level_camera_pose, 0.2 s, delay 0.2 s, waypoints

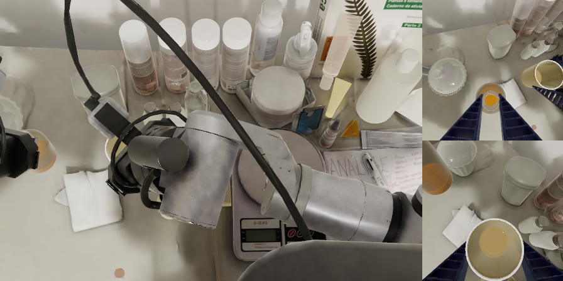R -136 745 282, -50 77 39, 61 0 79, 66. L -269 655 269, 13 83 55, 97 0 -23, 26. Camera 865, 0 93 38, 100 0 0
R466686320450577539561500579066 L433664317513583555597500477026

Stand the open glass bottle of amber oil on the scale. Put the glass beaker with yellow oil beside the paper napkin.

R466694320450578539561500579025 L432664317512583555598501478000
